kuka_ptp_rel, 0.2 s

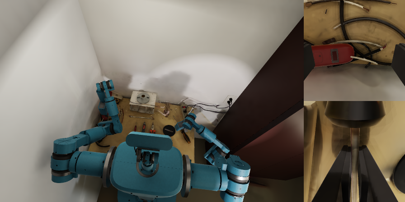R joints 136 -80 31 95 40 -100 33, 454 -231 19, 15 9 -98, -49 87 0, 5. L joints -129 -105 -106 103 -148 135 115, 453 366 175, 0 0 -100, -100 -3 0, 72. Camera -153 -16 1260, 57 4 -82, 10 -99 3

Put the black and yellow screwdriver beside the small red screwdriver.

R: GRIP(0.0)
L: GRIP(71.5)
